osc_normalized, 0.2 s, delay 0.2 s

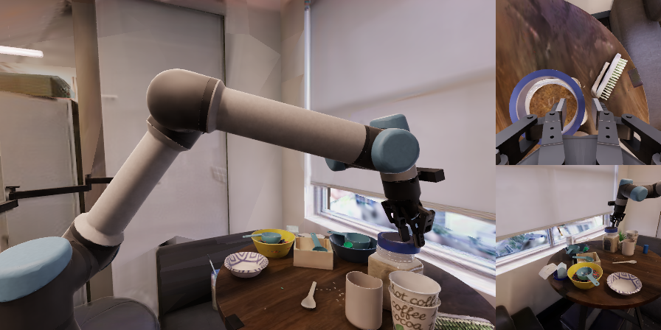R 782 -205 195, 25 -7 -97, -25 -97 0, 32. Camera 163 -551 414, 44 89 -6, 90 -44 -1

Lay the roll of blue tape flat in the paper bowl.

[-0.001, 0.004, 0.000, 0.000, 0.000, 0.000, 0.33]
